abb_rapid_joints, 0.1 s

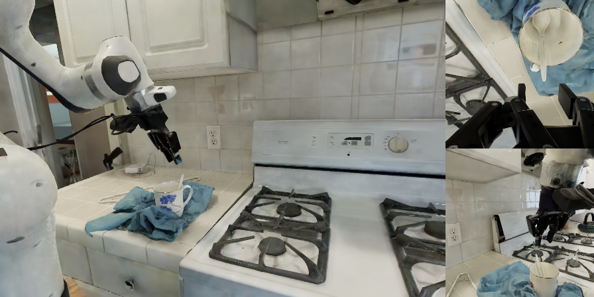R joints 1 -31 25 -157 -2 145 35, 408 149 190, 35 -9 -93, 15 99 -4, 38. Camera -29 -453 377, 72 66 -22, 67 -74 -6
MoveAbsJ [1.1,-31.2,25.0,-157.3,-2.1,145.5,35.2], vmax, fine, tool0;
g_MoveTo 37.8;

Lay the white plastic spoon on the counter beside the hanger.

MoveAbsJ [-0.3,-30.3,27.1,-158.5,-2.6,149.4,39.0], vmax, fine, tool0;
g_MoveTo 37.2;
